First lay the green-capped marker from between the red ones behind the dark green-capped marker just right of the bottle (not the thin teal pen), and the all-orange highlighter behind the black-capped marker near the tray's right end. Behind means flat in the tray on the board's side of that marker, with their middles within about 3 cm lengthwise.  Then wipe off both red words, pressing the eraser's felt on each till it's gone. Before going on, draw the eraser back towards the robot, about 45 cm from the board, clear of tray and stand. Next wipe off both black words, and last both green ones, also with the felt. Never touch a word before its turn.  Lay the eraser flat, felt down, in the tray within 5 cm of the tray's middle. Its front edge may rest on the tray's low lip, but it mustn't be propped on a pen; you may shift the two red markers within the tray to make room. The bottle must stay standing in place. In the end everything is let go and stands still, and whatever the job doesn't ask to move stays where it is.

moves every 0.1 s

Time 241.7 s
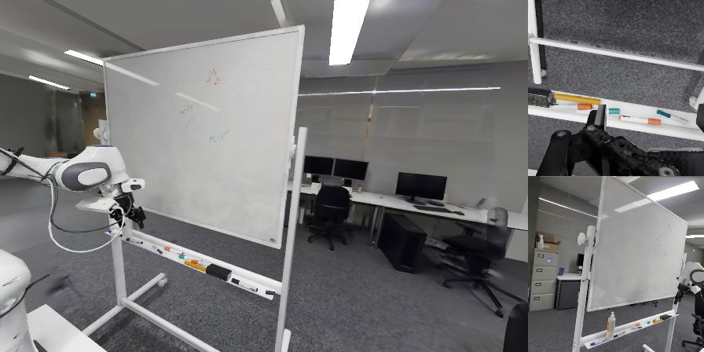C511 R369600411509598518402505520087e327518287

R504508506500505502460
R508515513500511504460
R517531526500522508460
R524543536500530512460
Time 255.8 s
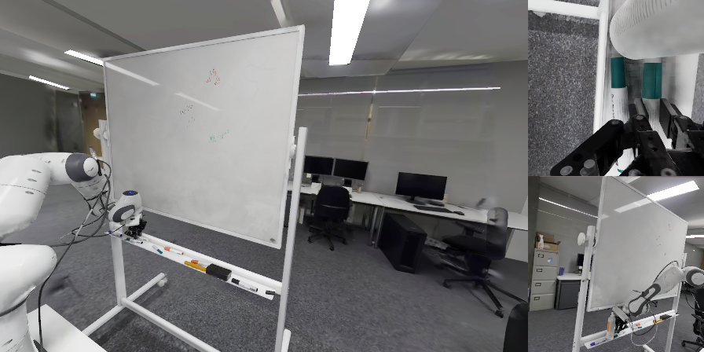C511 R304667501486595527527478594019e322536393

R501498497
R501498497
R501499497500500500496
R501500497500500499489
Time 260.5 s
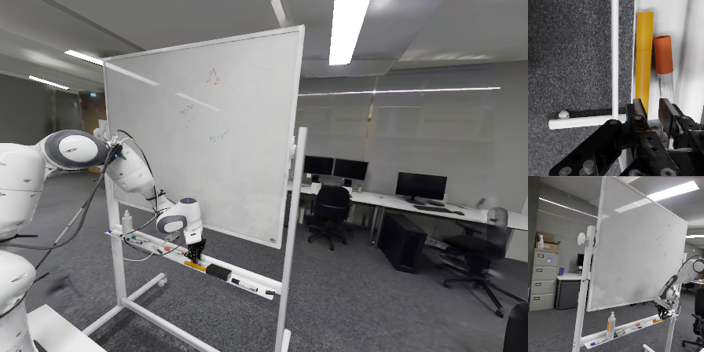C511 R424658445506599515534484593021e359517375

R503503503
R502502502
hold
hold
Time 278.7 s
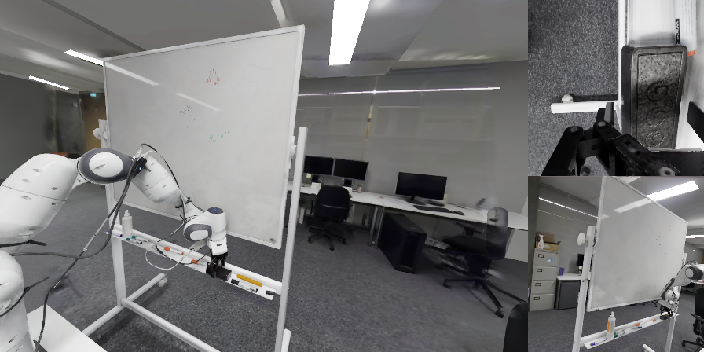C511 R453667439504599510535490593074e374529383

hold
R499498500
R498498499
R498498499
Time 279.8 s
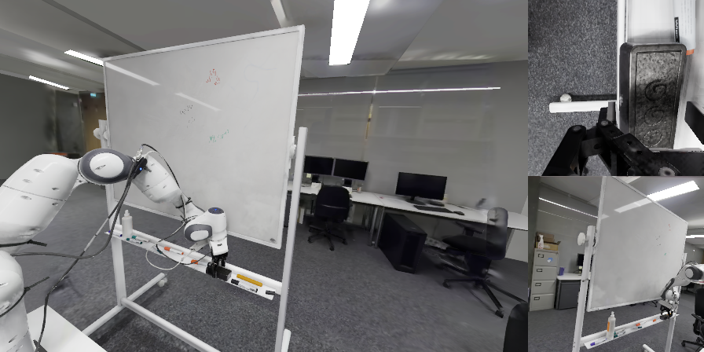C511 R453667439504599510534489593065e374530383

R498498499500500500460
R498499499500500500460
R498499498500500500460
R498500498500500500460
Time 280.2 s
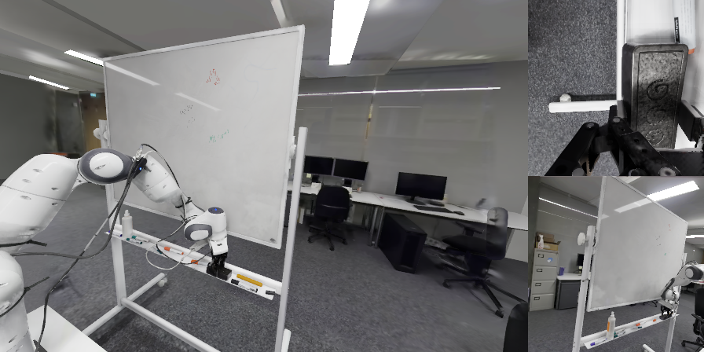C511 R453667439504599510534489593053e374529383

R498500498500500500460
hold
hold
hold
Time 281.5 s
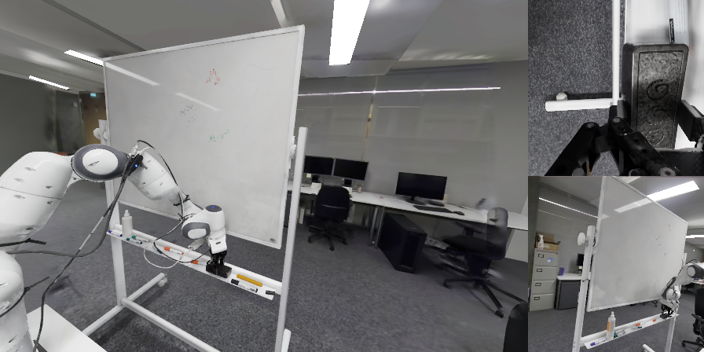C511 R453661438507599514534484593053e372525378

R486420475513497493490
R482408475512493489490
R480400482511488486490
R477399489509486484490
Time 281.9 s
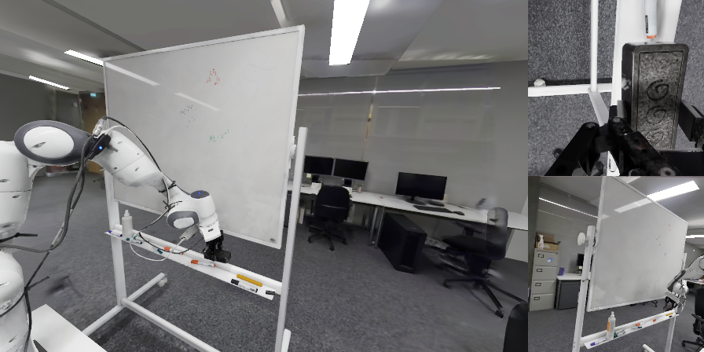C511 R451635434517595527524469592053e363511360

R476400494509485483490
R478402497508485482490
R480404497508486482490
R482404498508486482490
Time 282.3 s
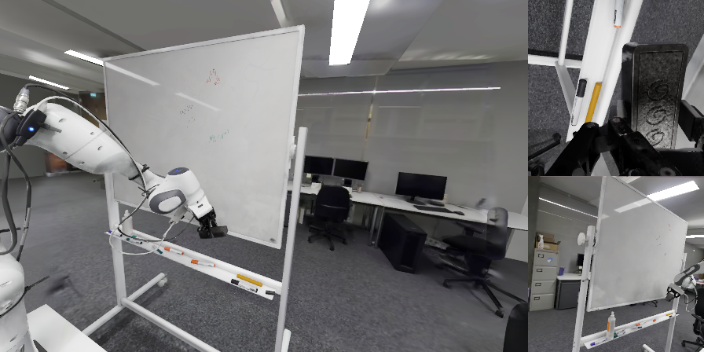C511 R447610434528588537504460592053e353504339

R484404498509487481490
R487404498508487481490
R489405497508487480490
R490406497507486480490
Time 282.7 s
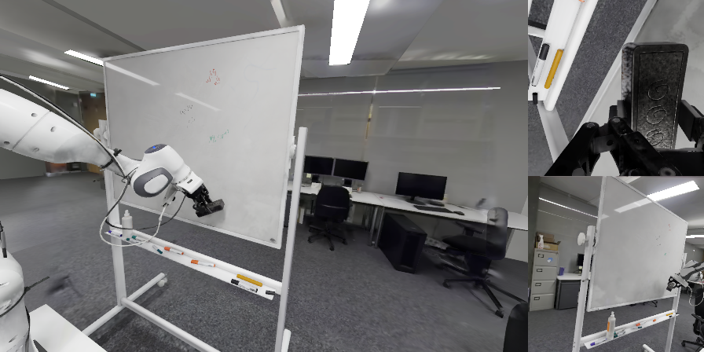C511 R441577437538576553480451585053e343504319

R492406497506486480490
R492406497506486480490
R493405499505486479490
R493404502505486479490
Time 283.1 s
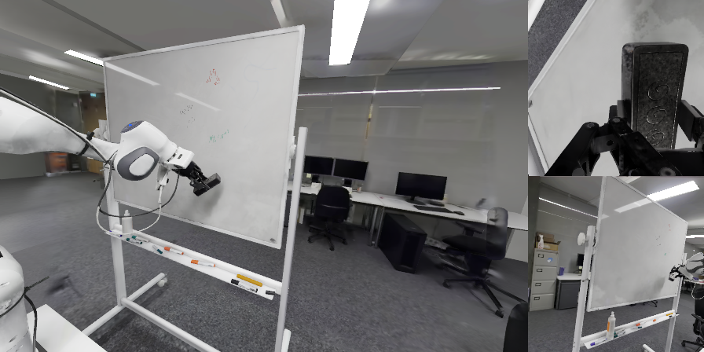C511 R438552436543563564460450577053e337507307

R493403504505486480490
R494404506505486480490
R496404506505486481490
R497404506504485481490
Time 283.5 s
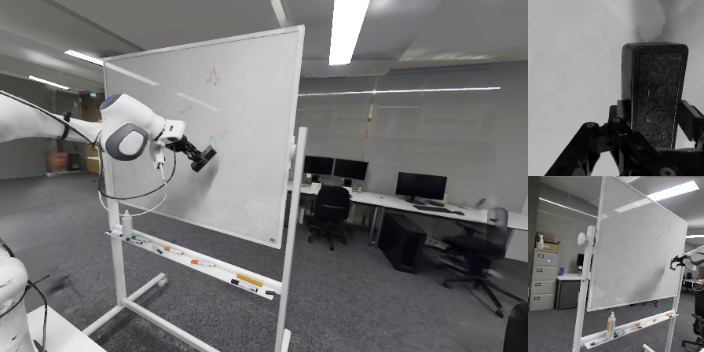C511 R433520437545545577437455563053e337511298

R498404506504485481490
R498404507504485481490
R497404508504486481490
R497404509504486480490
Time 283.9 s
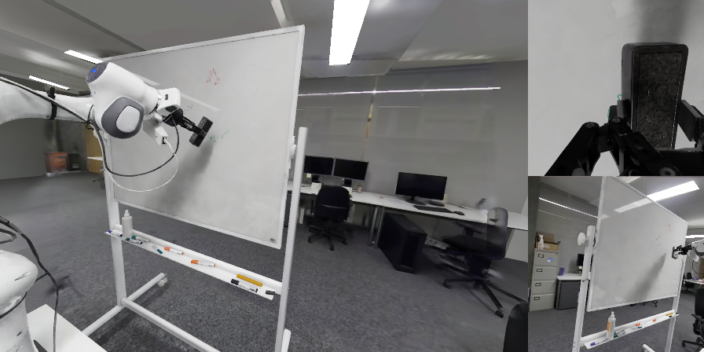C511 R430495438541532586422464551053e343512293

R497404510504486480490
R497403511504485480490
R497403512505485480490
R497401514505485480490
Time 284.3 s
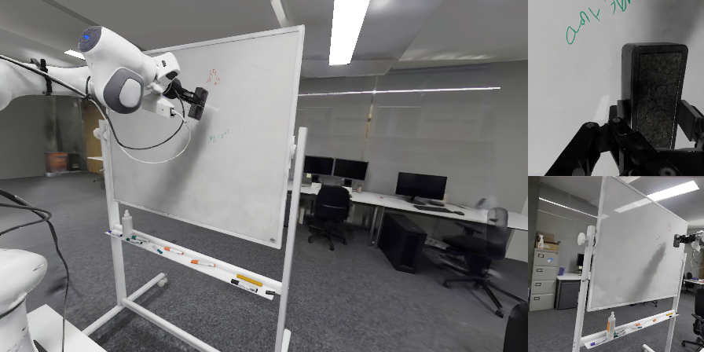C511 R427467438533517593409478536053e353513293

R499404522505484479490
R502407530505484478490
R508424542503489484490
R511440550501495489490
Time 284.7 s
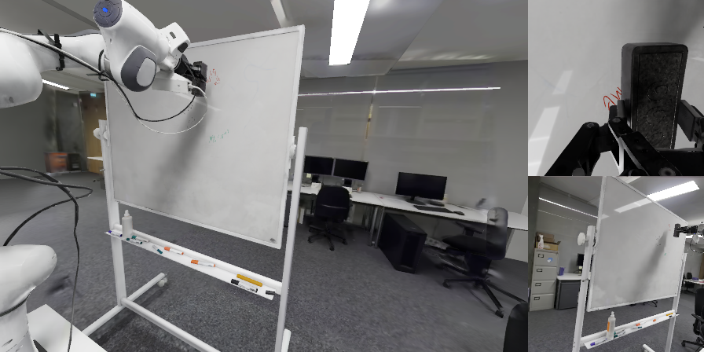C511 R427441443517503599402494517053e368513302

R509458547499499493490
R506470540497502495490
R502477527497503496490
R500482516497503496490
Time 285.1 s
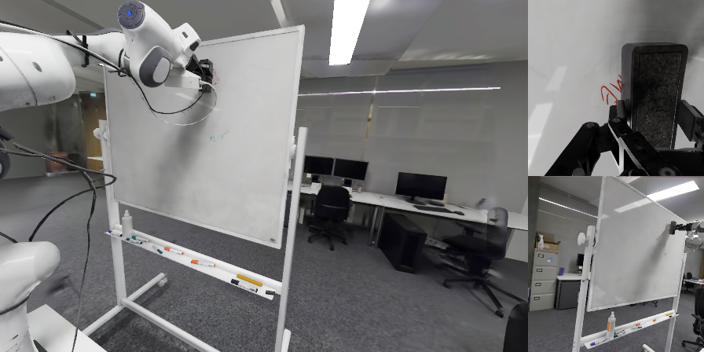C511 R429435452516502599401496516053e371510314

R499485509498502496490
R499488506498501497490
R498490506498501497490
R498492507498501498490
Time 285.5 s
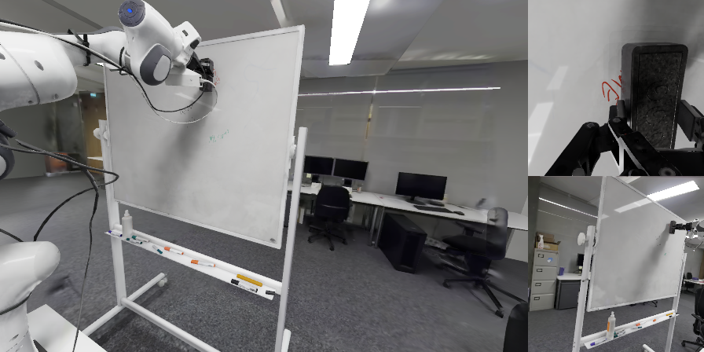C511 R430434454517503599401497517053e370509317

R497491506
R499491504
R500493501
R502496498
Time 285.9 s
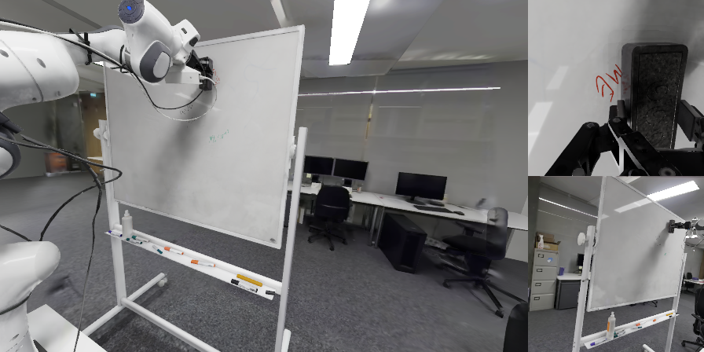C511 R429432455518503598402499518053e369508319

R502499497
R502501497
R501502498
R499502499
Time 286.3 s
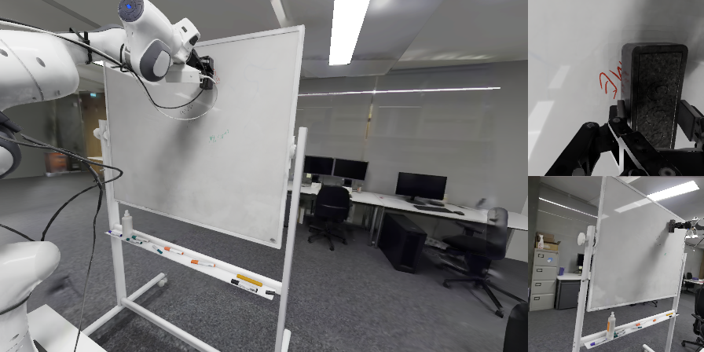C511 R430431455519503598402500519053e369508320

R499502499
R498502499
R498502499
R498502499
R498502499
R498502500
R498502500
R499501500
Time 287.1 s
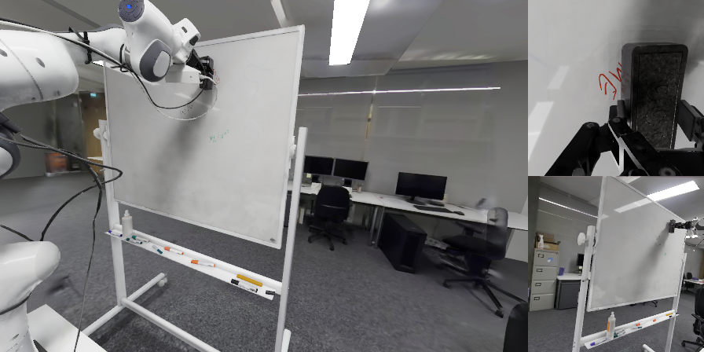C511 R429432455518503598402499518053e369508319

hold
hold
R502500506
R505500512
R506500514
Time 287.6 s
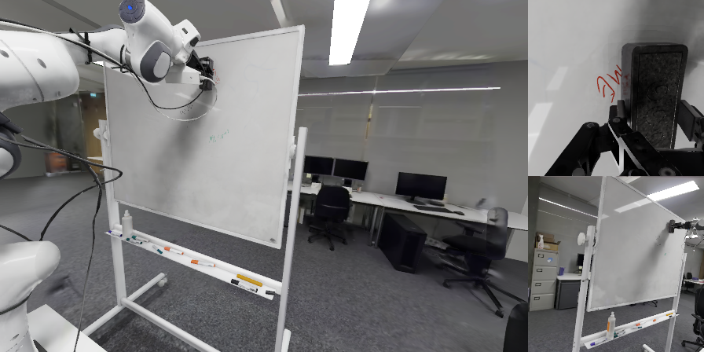C511 R429433456517504598401498517053e369508320

R507498514
R507494512
R506491510501502498490
R506490510501502497490
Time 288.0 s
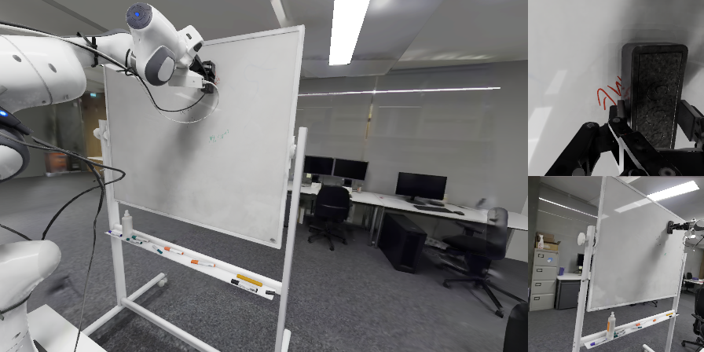C511 R430434459516505599401496516053e370508321

R506490510501502497490
R506490509501502497490
R506490509501502497490
R505490507500502496490
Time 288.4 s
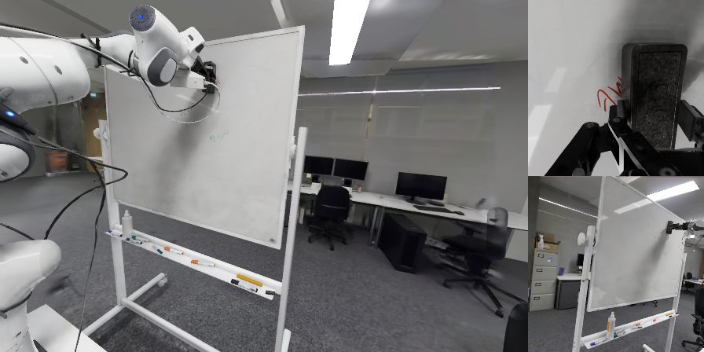C511 R431434460516504599401496516053e371508323

R505490506500502496490
R505491505500502496490
R504491505500503496490
R504492505500503497490
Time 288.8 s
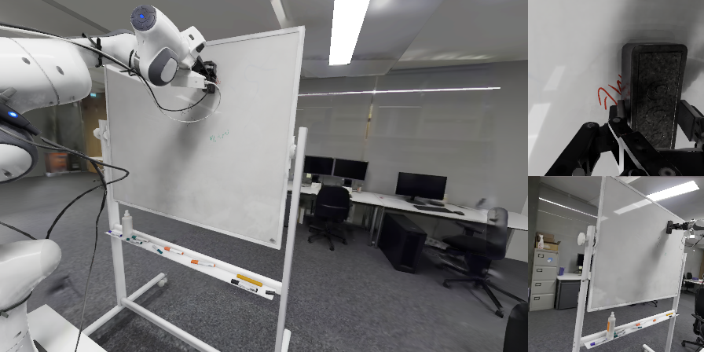C511 R431434460515504599401497516053e371508324

R504492505500503497490
R504493505500503497490
R503496505500502498490
R502498504
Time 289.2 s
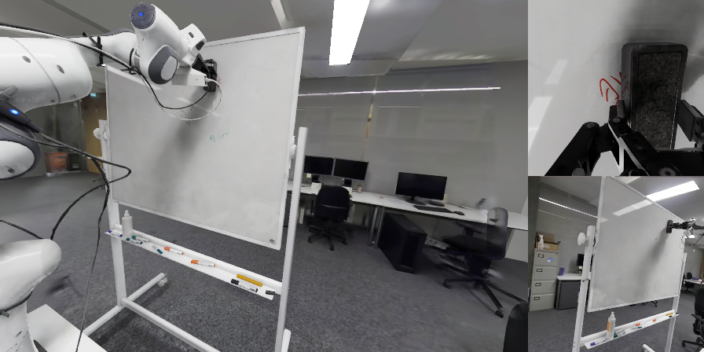C511 R432432461517504598401499517053e370508326

R501500503
R501501503
R501502503
R501502503
R501502503
R501502503
R501502503
R501502503
R501502503
R500502500
R500502496
R502502494
R504503491
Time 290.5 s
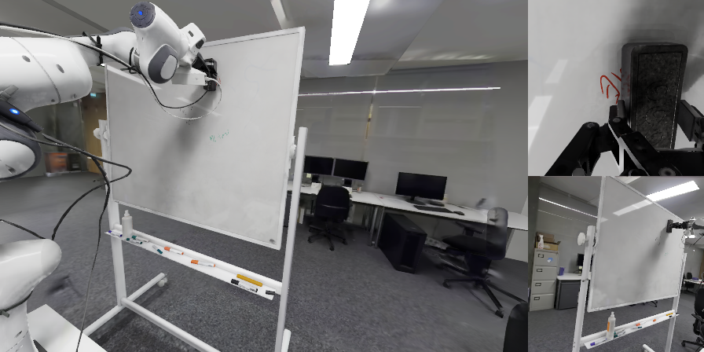C511 R432431461517503598402499517053e370508326

R508503490
R513504489
R516505489
R519505489
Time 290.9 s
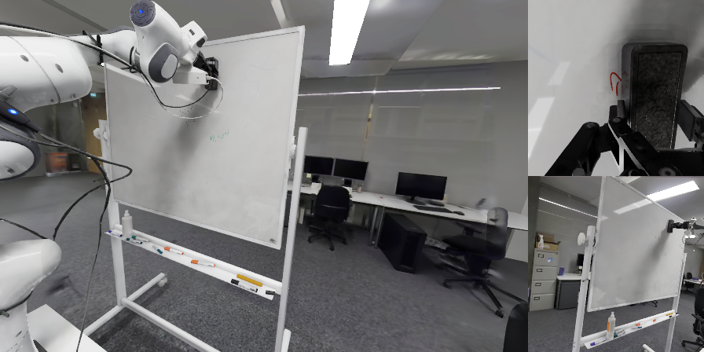C511 R434430459518503598402499518053e370508326

R519506489
R517505491
R516504491
R515504492
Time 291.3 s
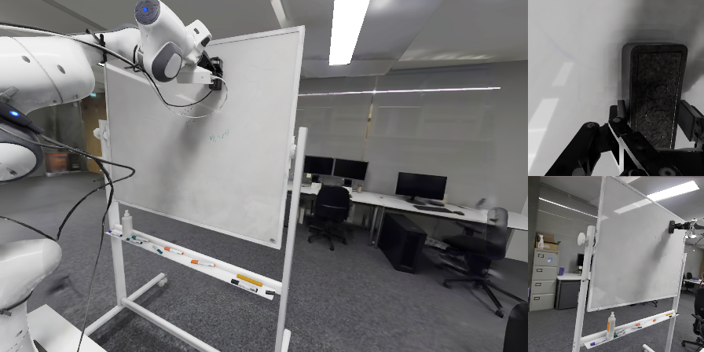C511 R440431457520503598402500520053e372508327

R514504492
R514504493
R510504496
R508505500
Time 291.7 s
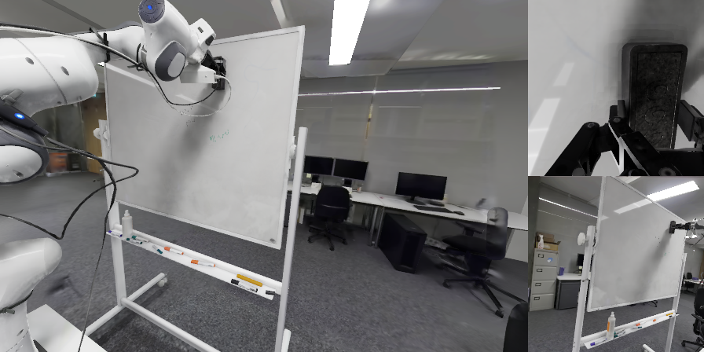C511 R443431456520503598402500520053e373509328

R506505502
R506505503
R505505502
R505505502
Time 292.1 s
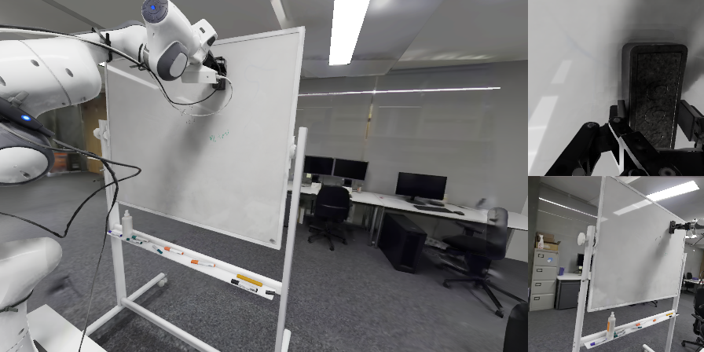C511 R443430456519503598402500519053e374509329

R503505497
R502506494
R500506488
R499506482
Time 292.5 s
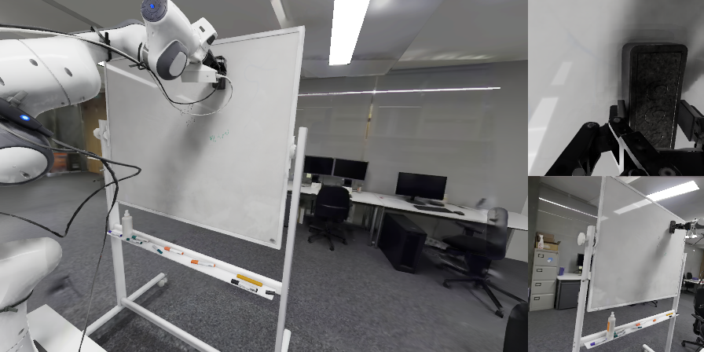C511 R443430455519503598402500519053e373509328

R490509468
R482511455
R466513439
R453514428
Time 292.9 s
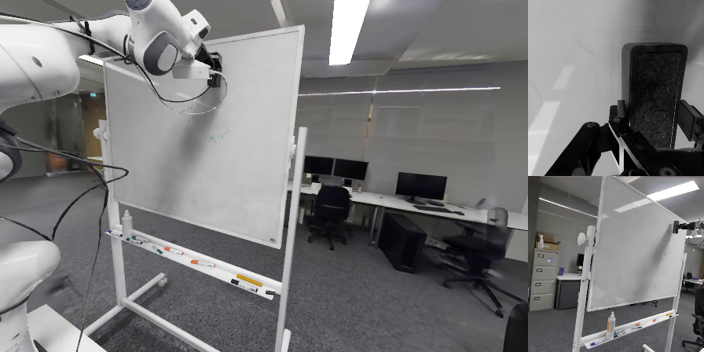C511 R439431445519504598402499519053e370509317

R440514422
R432515418
R427517417
R425519417
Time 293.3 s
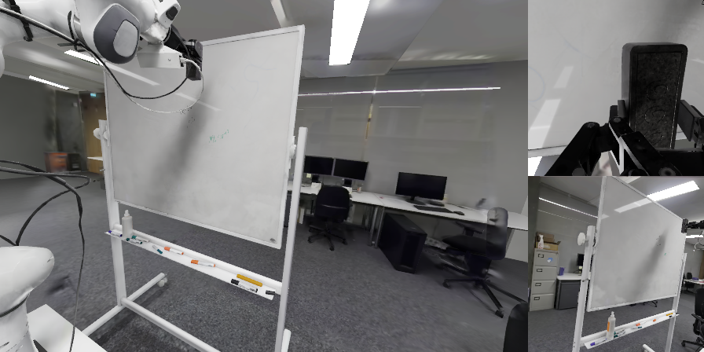C511 R426431424519503598402498519052e362514296

R423521417
R423523417
R423524417
R424524418
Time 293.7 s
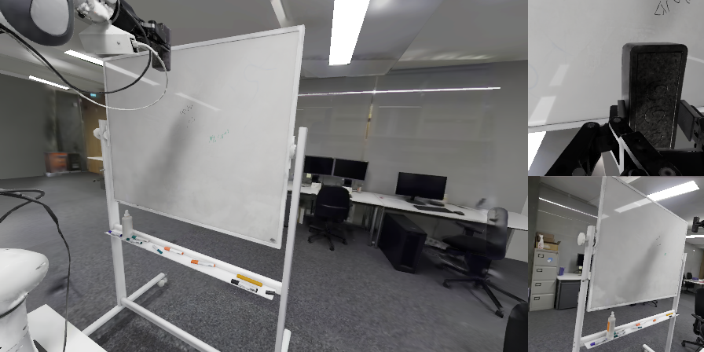C511 R410433405517503599401497517052e354522280

R424525419
R425525420499502498490
R428525424499502497490
R431524427498503497490
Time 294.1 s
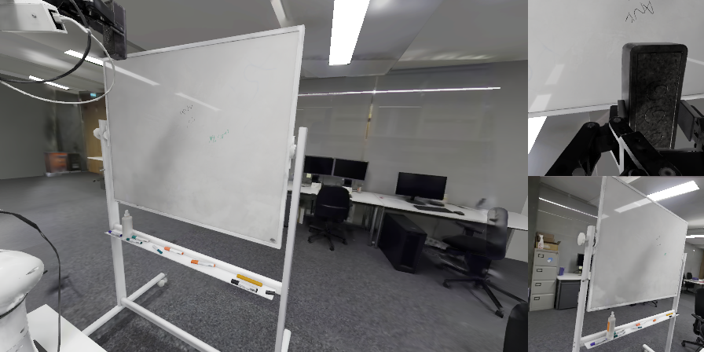C511 R390436379515502599401497515052e343536266

R440523438498503498490
R448521448499503498490
R460519464499504498490
R469517476499504498490
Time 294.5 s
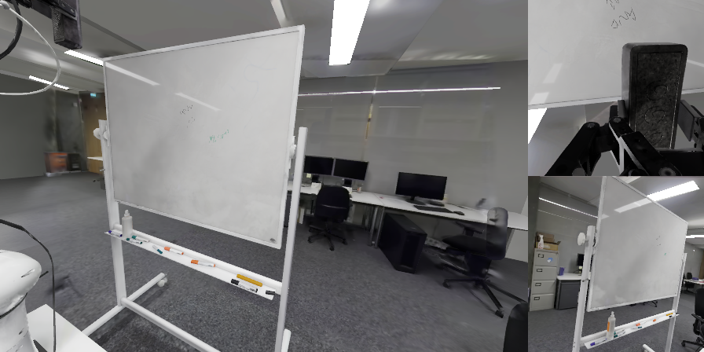C511 R379438365515502599401498515052e338545260

R477515487498504499490
R483513494498504499490
R486511497499504499490
R486510498499504498490
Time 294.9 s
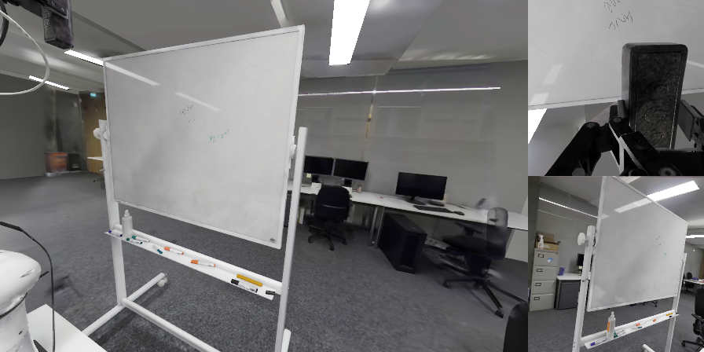C511 R376439362514503599401498514052e337547259

R486510498499504498490
R486510497499504498490
R489509497499504498490
R494507496499504499490
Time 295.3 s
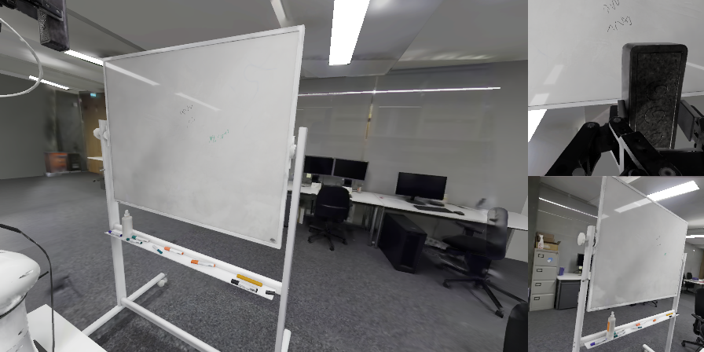C511 R374441362516503599401499516052e336548259

R498505497
R501502499
hold
R501499502
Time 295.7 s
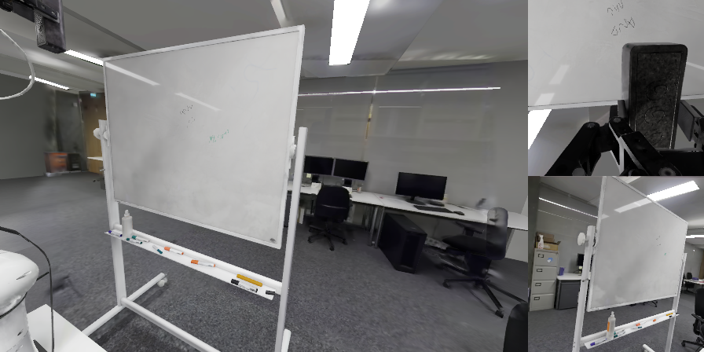C511 R373442361519504598402499519052e333550258

R501498501
R501498501
R501497501
R501497501
R500497501
R500497501
R500497501
